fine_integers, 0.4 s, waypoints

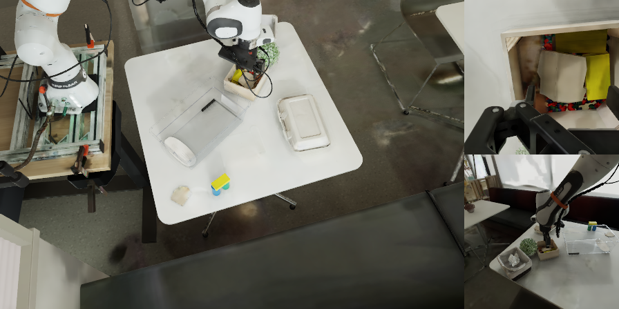R 644 17 76, 0 0 -100, -77 64 0, 76. Camera 497 -901 1200, 4 45 -89, 99 -12 -2
64406,1746,7627,-13368,28375,30,7590

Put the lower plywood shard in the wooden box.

60372,-3710,14001,-13570,28275,17,7625
